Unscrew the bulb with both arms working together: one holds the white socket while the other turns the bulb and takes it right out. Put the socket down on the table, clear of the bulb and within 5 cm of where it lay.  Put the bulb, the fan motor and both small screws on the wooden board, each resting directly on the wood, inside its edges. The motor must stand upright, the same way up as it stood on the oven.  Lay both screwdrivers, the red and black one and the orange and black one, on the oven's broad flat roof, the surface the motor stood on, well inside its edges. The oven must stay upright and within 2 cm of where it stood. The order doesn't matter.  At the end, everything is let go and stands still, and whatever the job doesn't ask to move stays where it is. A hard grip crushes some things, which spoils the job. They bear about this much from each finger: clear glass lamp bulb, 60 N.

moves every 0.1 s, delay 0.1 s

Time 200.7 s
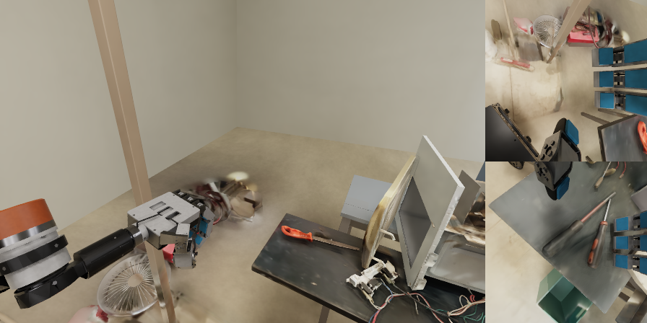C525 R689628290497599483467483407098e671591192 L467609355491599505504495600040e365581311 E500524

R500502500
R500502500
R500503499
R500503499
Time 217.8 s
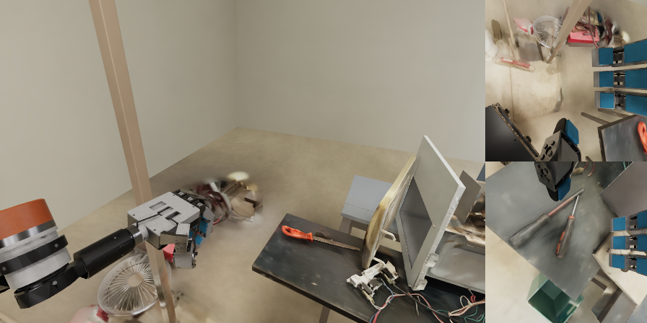C525 R689620302496599486467486407089e676589200 L467609355491599505504495600040e365581311 E500524

R502498488
R498499489501500500496
R494499488502499500500
R494499488503499500500
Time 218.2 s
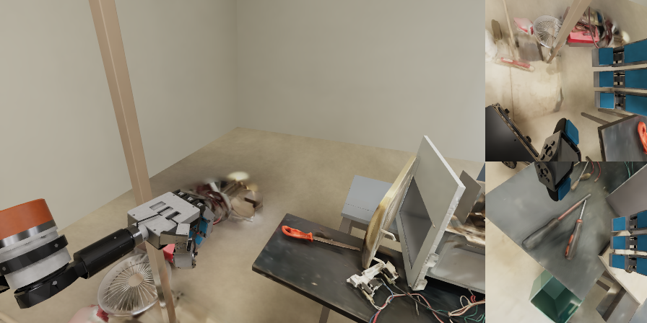C525 R689620297496599487467487406087e674590196 L467609355491599505504495600040e365581311 E500524

R494499488503499500500
R494499487502499501500
R496499492
R494499495502500500488
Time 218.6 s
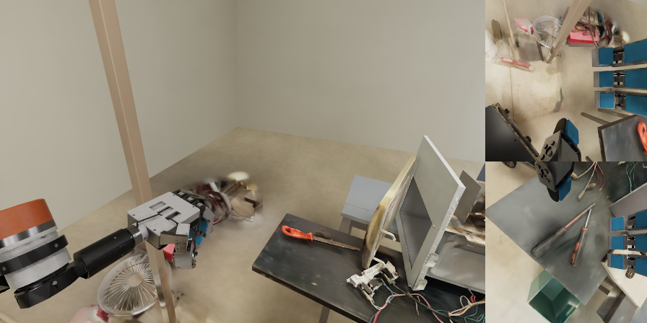C525 R686619292496599491469490406084e670593192 L467609355491599505504495600040e365581311 E500524

R489500494504499500488
R488500493505499501500
R488500493504499501500
R488500494504499501500
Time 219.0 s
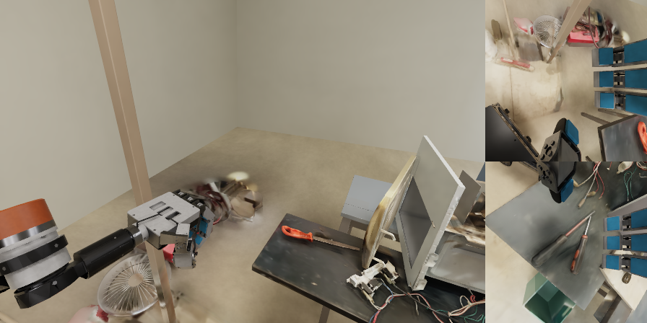C525 R682619290495600496470495405070e666596189 L467609355491599505504495600040e365581311 E500524

R489500494504499500500
R490500494503499500500
R494500496
R494500497502499501488
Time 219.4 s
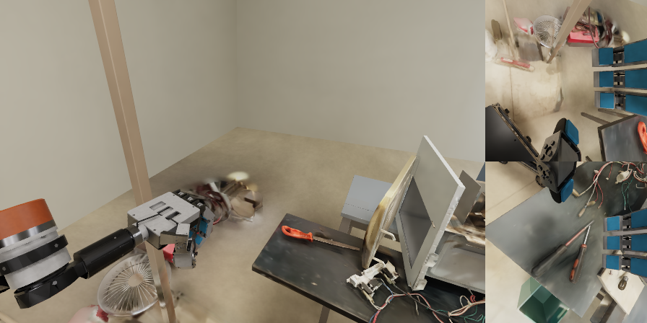C525 R677619288495600501471500404070e662600186 L467609355491599505504495600040e365581311 E500524

R492499496503499501488
R493499496503499500500
R494500497
R494500497502500500500
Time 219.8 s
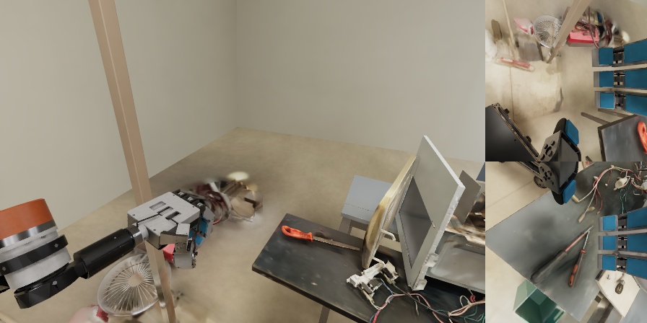C525 R674619286495600504473503404057e659602185 L467609355491599505504495600040e365581311 E500524

R494500497
R495500498502499501500
R496500498
R496500498
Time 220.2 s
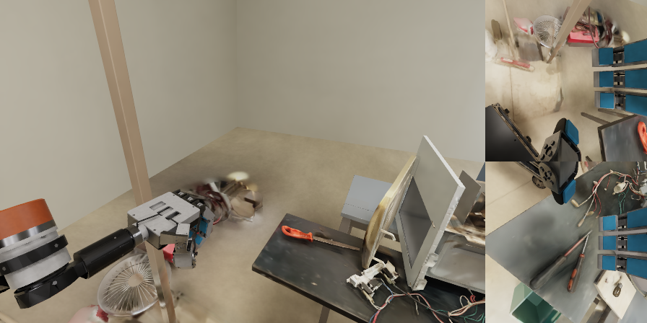C525 R672619285494600507474505404057e657604184 L467609355491599505504495600040e365581311 E500524

R496500498501500500500
R497500498
R497499498502500500500
R497499499
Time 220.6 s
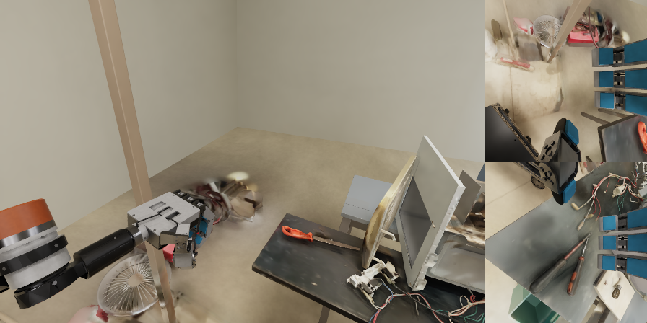C525 R671619284494599509474507404057e655605183 L467609355491599505504495600040e365581311 E500524

R498500499
R498500499
R498500499501499500500
R498500499
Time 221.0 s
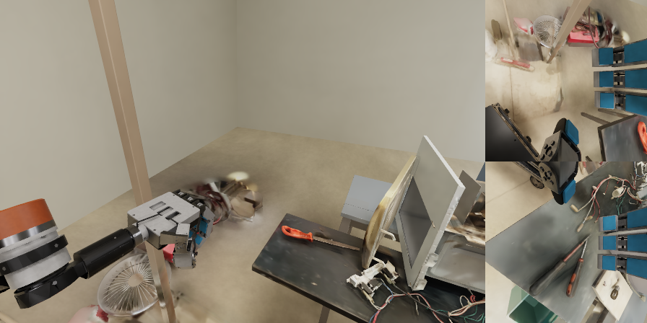C525 R669619284494599510474508404057e654606183 L467609355491599505504495600040e365581311 E500524

R498499499
R498499499
R498500499501500500500
R498500499
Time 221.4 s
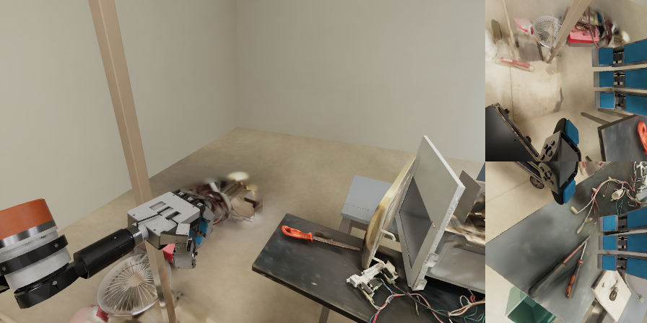C525 R669619283494599511475509404057e653606183 L467609355491599505504495600040e365581311 E500524

R498500499
R498500499501499500500
R498500499
hold
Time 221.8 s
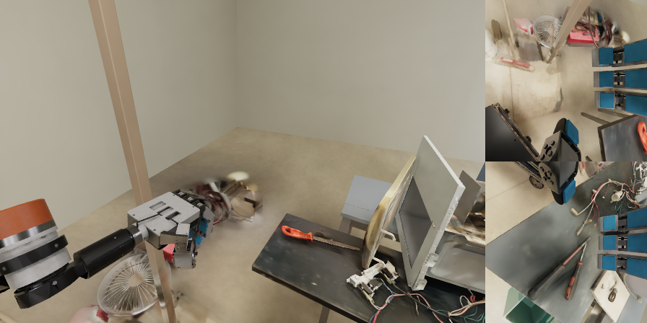C525 R668619283494599512475510404057e652607182 L467609355491599505504495600040e365581311 E500524

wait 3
B501503500
B501508500
B501513500
B502517500
B502520500
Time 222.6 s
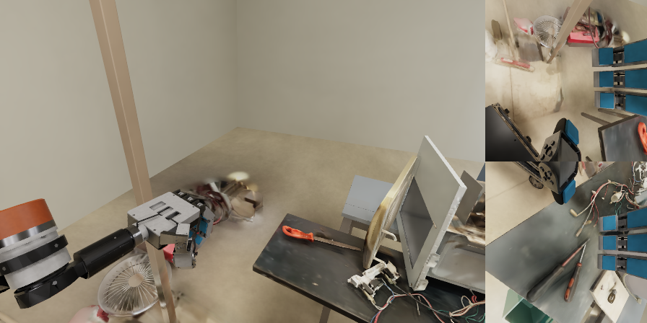C525 R667619283494599512475510404057e651607183 L466609355491599505504495600040e365581311 E500524

B502521500
B501521500
B501522500
B501522500
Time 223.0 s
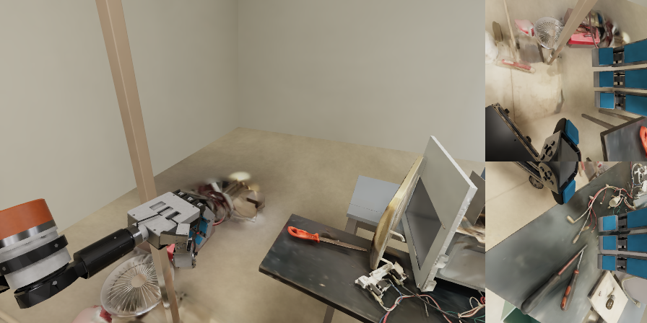C525 R669626288494599512477510403057e655614187 L468616357491599505503495600040e367588312 E500524

B502522500
B502522500
B502521500
B501521500
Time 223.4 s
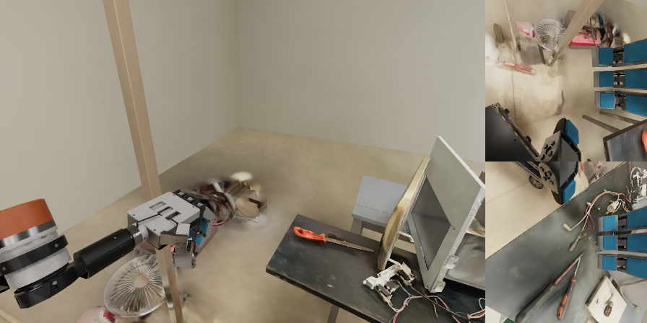C525 R671625282494599512476510403057e656613182 L470615353491599505503495600040e369587308 E500524

B501521500
B501522500
B502522500
B502522500
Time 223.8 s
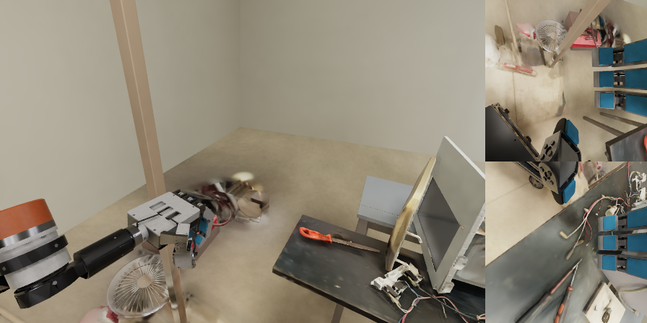C525 R671622284494599512476510403057e657610184 L470612354491599505503495600040e368584309 E500524

B502522500
B501522500
B501522500
B501522500
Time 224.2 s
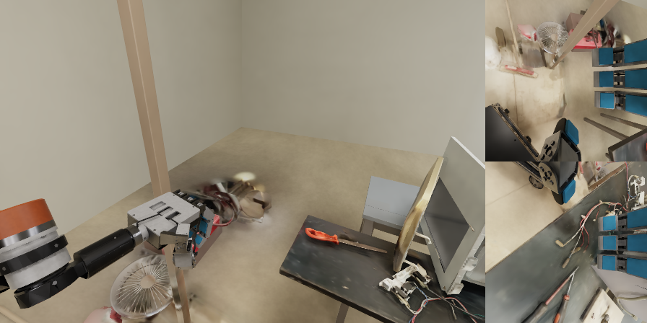C525 R670621283494599512476510403057e656609183 L469612353491599505503495600040e368583308 E500524

B502522500
B501517500
B501512500
B500507500
